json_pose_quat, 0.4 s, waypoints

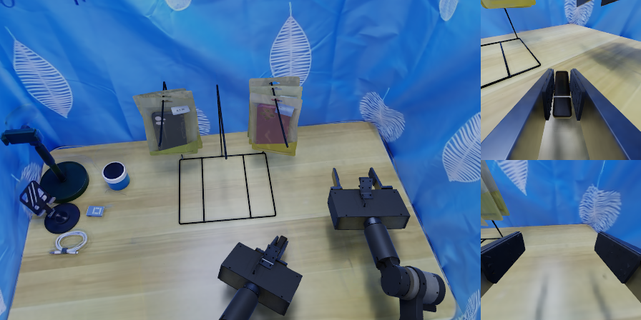R 575 -287 104, 97 0 -26, 0 -100 0, 85. L 416 -94 46, 78 -45 -43, -50 -86 0, 17. Camera 78 4 867, 58 -1 -81, -1 -100 0
{"right": {"position": [0.575, -0.287, 0.104], "rotation": [0.002, -0.793, -0.001, -0.609], "gripper": 0.085}, "left": {"position": [0.416, -0.094, 0.046], "rotation": [0.138, 0.817, -0.220, 0.515], "gripper": 0.017}}

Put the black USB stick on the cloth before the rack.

{"right": {"gripper": 0.086}, "left": {"position": [0.417, -0.093, 0.029], "rotation": [0.134, 0.818, -0.216, 0.516], "gripper": 0.011}}
